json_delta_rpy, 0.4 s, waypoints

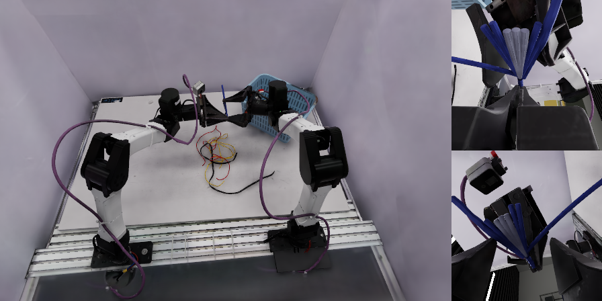R 410 -94 258, 36 92 -15, -33 -2 -94, 68. L 374 -80 258, 8 -100 -2, -18 -3 98, 3. Camera -186 -46 864, 57 -4 -82, -8 -100 -1

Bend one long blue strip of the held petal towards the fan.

{"right": {"position": {"x": 19.8, "y": 3.0, "z": 9.4}, "rotation": {"roll": 0.8, "pitch": -11.7, "yaw": 0.0}}, "left": {"position": {"x": -0.2, "y": -0.2, "z": -0.8}, "rotation": {"roll": -0.2, "pitch": -0.4, "yaw": -0.2}, "grip": 0.00}}
